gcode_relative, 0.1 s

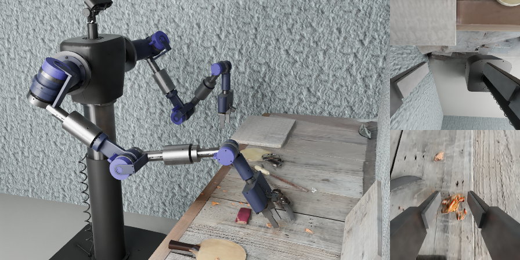R 824 -307 44, 56 1 -83, 2 -100 -1, 43. L 416 473 105, 0 2 -100, -1 -100 -2, 89. Camera 1009 -1686 881, -31 89 -34, 94 33 0

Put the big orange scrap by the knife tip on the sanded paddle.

T1 G91 G1 X0.0 Y0.0 Z0.0 A0.2 B0.2 C0.0 S39.6
